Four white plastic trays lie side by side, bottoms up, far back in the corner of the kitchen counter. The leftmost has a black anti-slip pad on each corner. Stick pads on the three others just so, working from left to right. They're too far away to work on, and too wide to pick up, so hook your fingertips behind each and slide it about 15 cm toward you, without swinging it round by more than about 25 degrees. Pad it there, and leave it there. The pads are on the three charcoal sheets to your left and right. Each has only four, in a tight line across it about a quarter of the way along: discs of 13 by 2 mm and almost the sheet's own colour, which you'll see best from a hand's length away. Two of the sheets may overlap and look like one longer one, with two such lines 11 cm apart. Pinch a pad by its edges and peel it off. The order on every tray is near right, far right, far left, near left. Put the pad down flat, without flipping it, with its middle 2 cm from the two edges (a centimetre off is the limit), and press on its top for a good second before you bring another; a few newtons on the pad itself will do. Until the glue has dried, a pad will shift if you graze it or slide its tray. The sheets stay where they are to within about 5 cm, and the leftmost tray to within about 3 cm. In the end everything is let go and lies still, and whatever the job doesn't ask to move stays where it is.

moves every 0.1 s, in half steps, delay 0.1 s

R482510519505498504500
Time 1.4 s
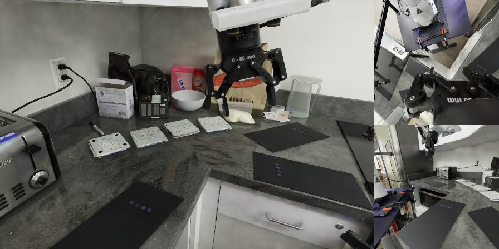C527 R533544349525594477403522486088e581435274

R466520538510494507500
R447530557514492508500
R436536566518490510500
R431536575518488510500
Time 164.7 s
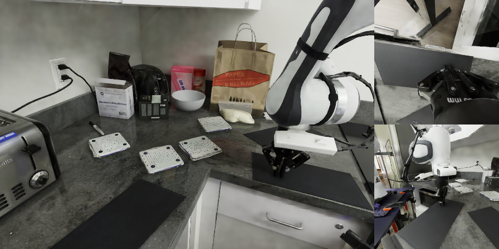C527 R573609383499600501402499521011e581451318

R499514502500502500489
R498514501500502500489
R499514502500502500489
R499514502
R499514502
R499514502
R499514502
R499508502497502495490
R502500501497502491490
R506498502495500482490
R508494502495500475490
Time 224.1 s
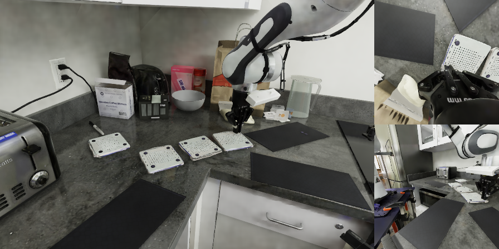C527 R553604442500600501418501442011e580478342

R500502500498500501510
R501498498499500502510
R499496498
R499486496
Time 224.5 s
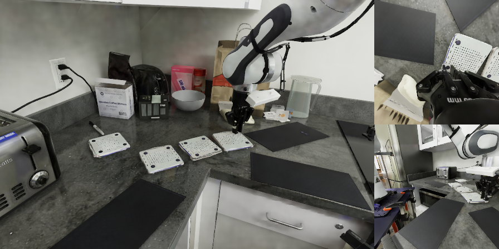C527 R553604442500600501418501443021e580479342

R497478495
R497478495
R500480494
R502482488498500501479
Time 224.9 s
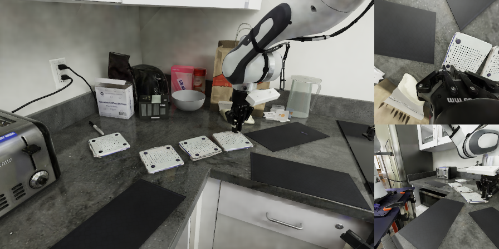C527 R552604443500600502418501443021e580479342

R503484484496500501479
R503488484496500501482
R501492484496500499492
R501496484
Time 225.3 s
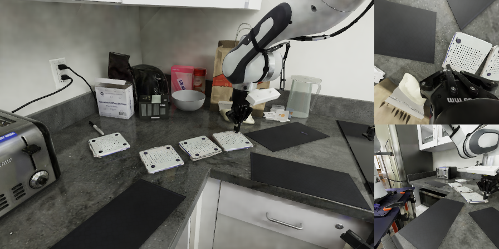C527 R553603443500600502418501443000e580479342

R501502484
R501506484
R501512484
R500516485
R500518485
R500518485
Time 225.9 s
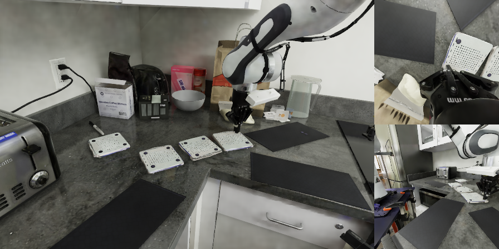C527 R553604443500600501418501443000e580478342

R500520487
R500520487
R500520487
R500520487
R500520487
R500520487
R500518487
R500518487
R500518487
R500518487
R500518487
R500518487
R500518487
R500518487
R500518487
R500518487
R500518487
R500518487
R500500487
R500484487
R520456489
R540428493
R568426498498500501514
R589432502498498501510
R599446503498498501507
R575462495
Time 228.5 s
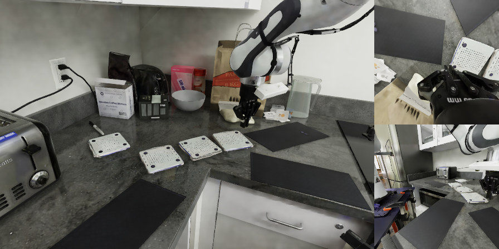C527 R562599445501600501418501443012e583477341

R568470496497500503508
R568472498497500503510
R577472500497498503508
R563472500
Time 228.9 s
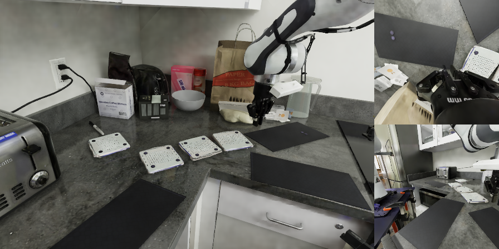C527 R576598446501600501418502443020e589476341

R567472506499500504509
R570472509499500504508
R578474511499500504506
R562476510
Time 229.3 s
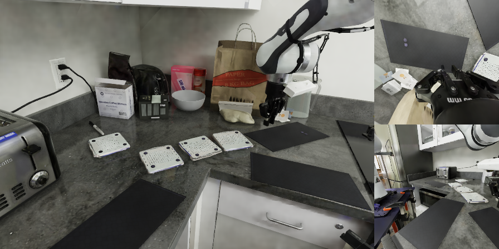C527 R588597447501600501418502443028e593476341

R567480514
R570482517
R580484520
R564486517
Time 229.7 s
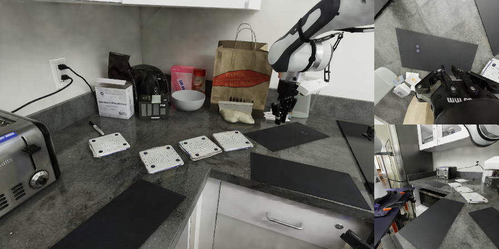C527 R599596449502600501418502442028e598477341

R568486518
R571488522
R578488524
R563486521
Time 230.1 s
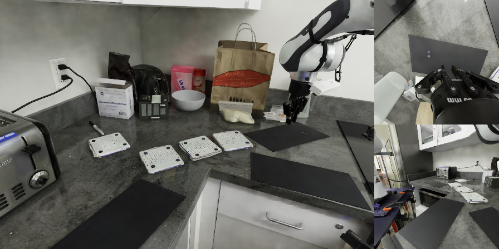C527 R611596450502600501418502443028e602480342

R561504521
R551516520
R546524520
R540524519
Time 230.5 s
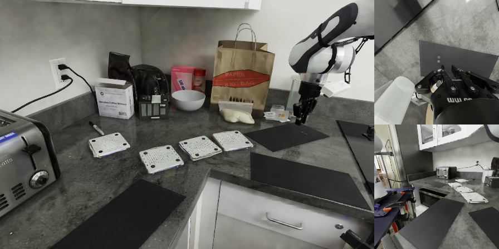C527 R620600452502600500418502443028e606485343

R530514518
R518510516
R508508515
R501506511
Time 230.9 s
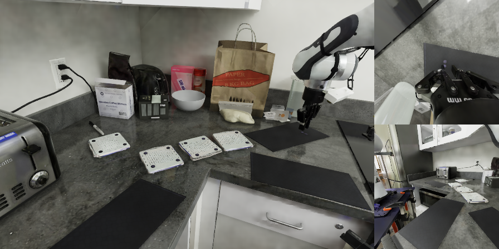C527 R625605453501600500418501443028e608490344

R499504510
R499502510
R500500513
R500502513
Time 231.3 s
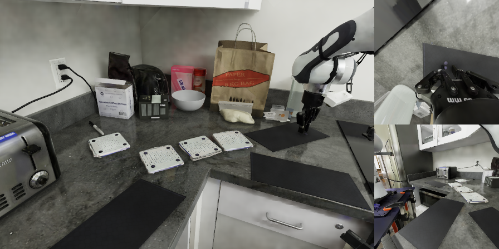C527 R625608453501600499418500443028e608492345

R500498513
R500494513
R500490513
R500490513
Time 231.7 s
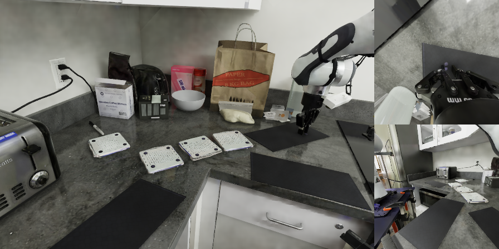C527 R625609453501600499418500443028e608493345

R500490513
R500490513
R501490511
R500490506
R499492504
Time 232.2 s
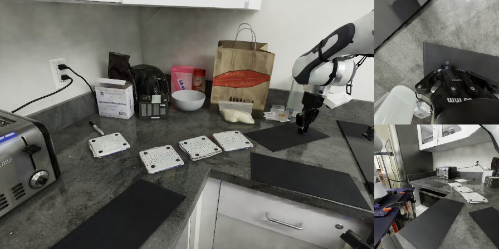C527 R625609454499600501418500443028e608494346

R498494501
R499498498
R499498496
R502500494
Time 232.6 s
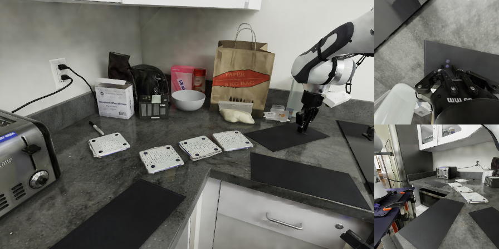C527 R625608455500600501418500442028e607494346

R502500494
R499498496
R499498496
R499498496
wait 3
R500506500
R502514501
R502518501
R501522502
R503518503
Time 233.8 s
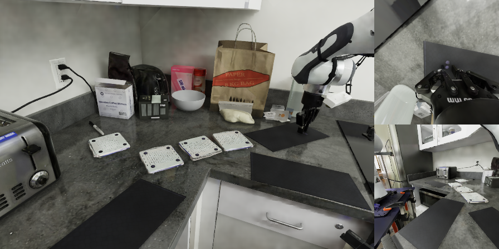C527 R625609454500600500418500442028e607494346

R503514505
R503514505500500500472
R503514505500500500472
R503514505500500500475
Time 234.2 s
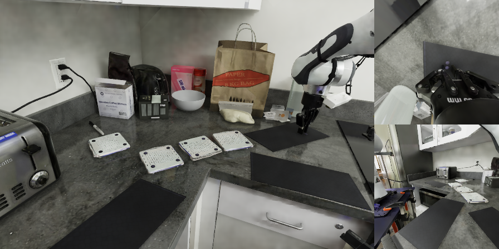C527 R625609454500600500418500442015e607494346

R501514504500500500485
R501514504502500501489
R501514504502500501489
R501514504502500501489
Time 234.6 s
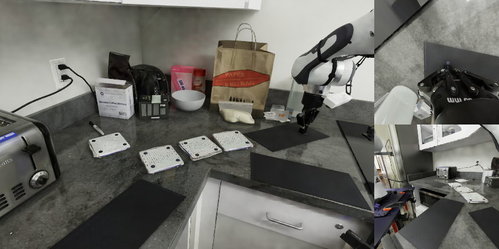C527 R625609454500600500418500443011e607494346

R500514506
R500514506
R501514504
R501514504
R499508502503500497490
R498502499506500494490
R495498494510500486490
R493496488517500480490
R493494488521500473490
R493492488523500472490
R493492488523500472490
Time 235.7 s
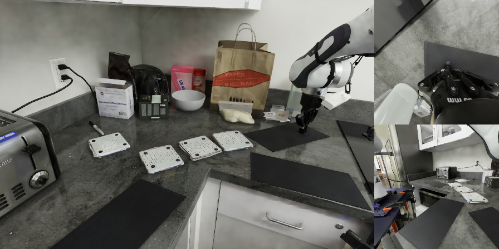C527 R625609454509599505419510442011e604490345

R493490488523502473490
R493484488520502477490
R493476488518502481490
R486444485512500489490
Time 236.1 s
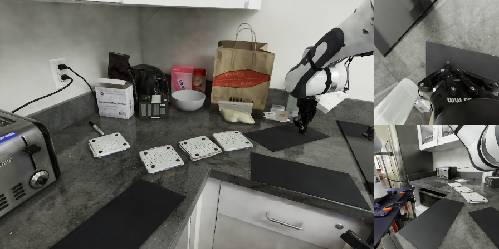C527 R625609454521597513421524444011e599485344

R478412483507500496490
R455404476504500501490
R435408468501502504490
R415426455496502507490
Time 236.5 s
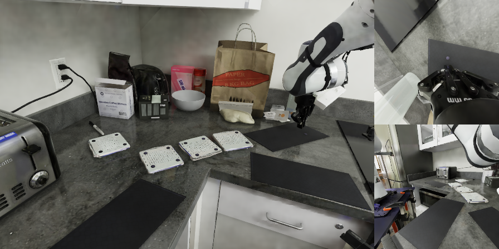C527 R621600456522596517422527444011e596481343

R398448450493502508490
R394464449493504508490
R392474448493504508490
R394478449493504510490
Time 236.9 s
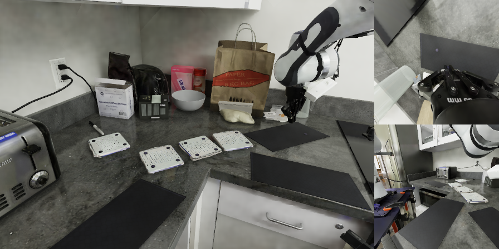C527 R606597453518597514421523443011e592476340

R396478450493504510490
R400476451493504510490
R400474451493504508490
R399472453493504508490
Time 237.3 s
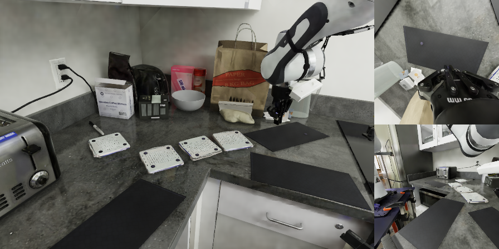C527 R593597450514598512420518442011e588474340

R399472453493504508490
R399472453493504508490
R401474453493502508490
R401474453493502508490
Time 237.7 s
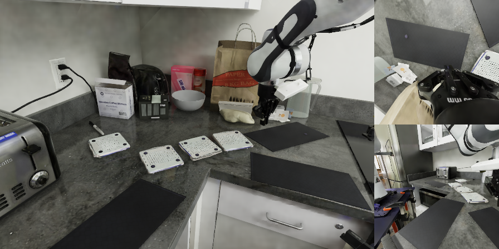C527 R576597447510599508420513442011e584473339

R401474453493504508490
R403474454491504508490
R403474456492504506490
R404472458494504506490
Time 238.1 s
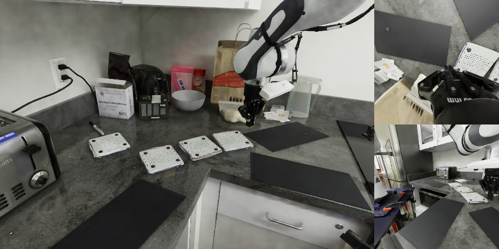C527 R561597443505600505419507441011e580473339

R403472462494504506490
R404472466494502506490
R409480468494502506490
R418488473496504505490
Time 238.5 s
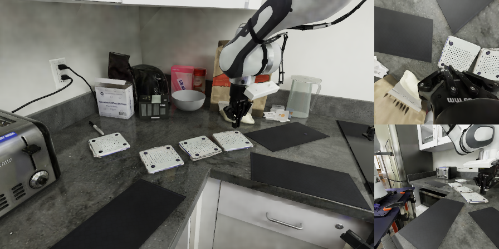C527 R547597439502600502419503441011e576473338

R429496478497504503490
R443500483
R455500489
R469504493
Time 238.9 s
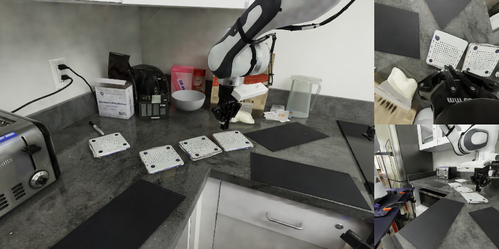C527 R537598436500600501419501441011e573474338

R478506496
R487508496
R488508498
R488506498
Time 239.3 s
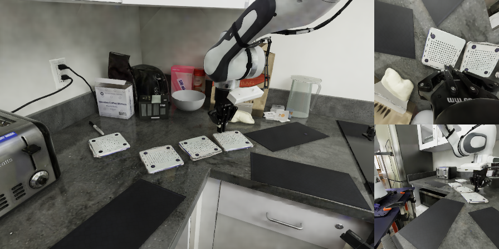C527 R536601435501600500419500441011e572476339

R487506500
R485504502
R487500502
R489494503
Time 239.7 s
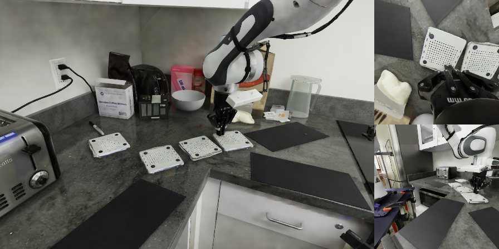C527 R535604435501600499419500442011e572477340

R490490505
R492486506
R492486506
R493488504
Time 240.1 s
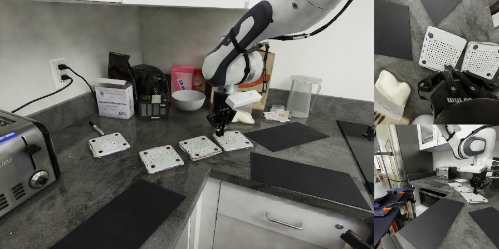C527 R535604435500600499419500442011e572478340

R493488502
R496490501
R498492499
R503492497
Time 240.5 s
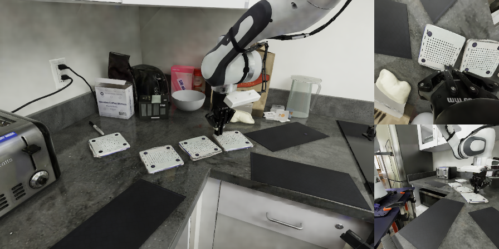C527 R533604436500600500418500443011e571478340

R505494497
R506494495
R504496493
R504500493
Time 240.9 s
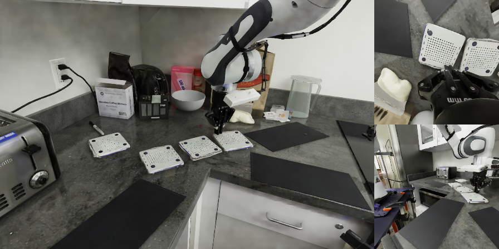C527 R533603436500600501418501443011e571477340

R502500492
R502502494
R503500497
hold
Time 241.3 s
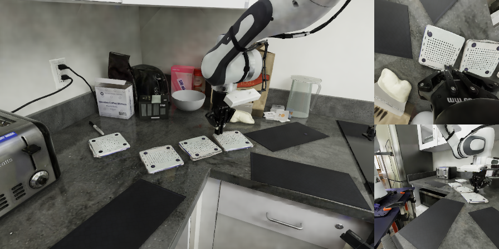C527 R534603435501600501418501442011e572477339

hold
hold
hold
hold
hold
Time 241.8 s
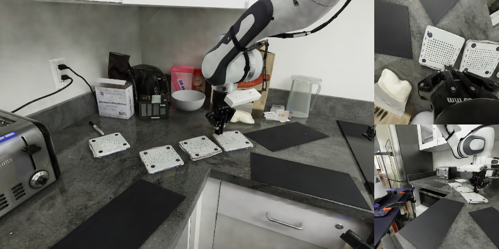C527 R534603435501600501418501443011e572476339

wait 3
R498504501
R498508501
R499510502
R499512502
R499512504
R499510504
R498510506
R498510506
R498510506
R498510506
R498508506
R498506506
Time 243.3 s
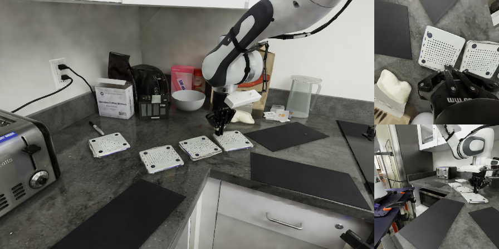C527 R534604435500600500418501442011e572477339

R498502506
R498500506
R498498506
R498498506
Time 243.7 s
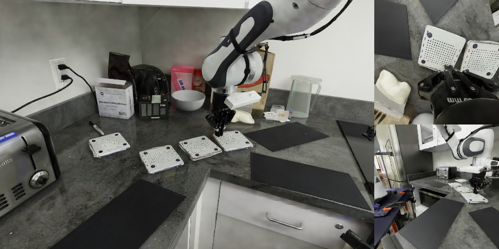C527 R534604435500600501418501443011e572477340

hold
hold
hold
hold
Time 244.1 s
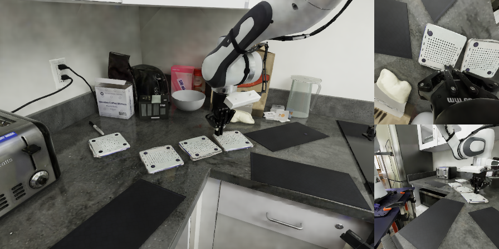C527 R534604436500600501418501443011e572478340

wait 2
R501502498
hold
R501502498498500501514
R501502498498500501510
R501500498498500501510
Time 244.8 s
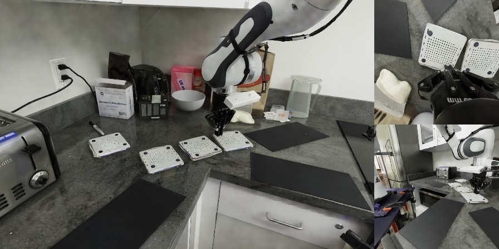C527 R534604436500600501418501443019e572478340

R501496498
R501488498
R501478496
R501480496
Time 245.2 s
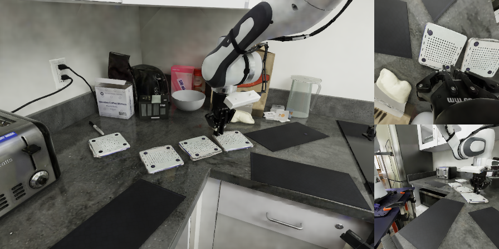C527 R534604436500600501418501443021e572478340

R502482494
R503486489498498499479
R504488487498498499479
R505492485498498499482
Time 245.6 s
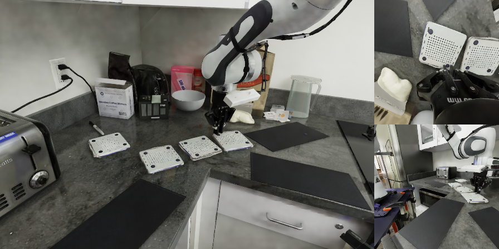C527 R533603437500600501418501443013e572478340

R505496485498498499492
R507500485
R507506485
R507510485
R506514487
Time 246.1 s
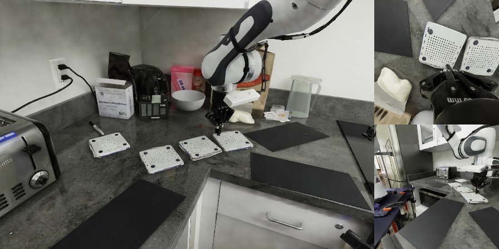C527 R533603437500600501418500443000e572478340

R506518487
R505520491
R505520491
R505520491
R505520491
R505522491
R505520491
R505520491
R505520491
R505520491
R505520491
R505520491
R505520491
R505520491
R505520491
R505520491
R505520491
R505520491
R505520491
R505520491
R505520491
R505502491
R505484491
R523456492
R541428496
R569428500498500499514
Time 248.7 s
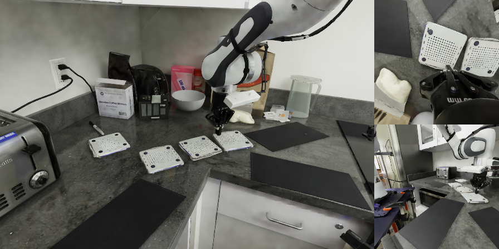C527 R534604437500600501418500442000e572478340

R590432498498500499506
R600446495
R575460487496500501495
R571470486496500501508
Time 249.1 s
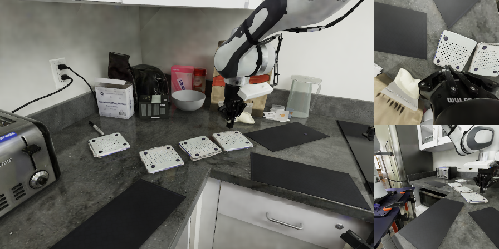C527 R549598441501600502418502443006e578475339

R571472486495498503508
R578472490497498503506
R564470488
R567470491497500503508
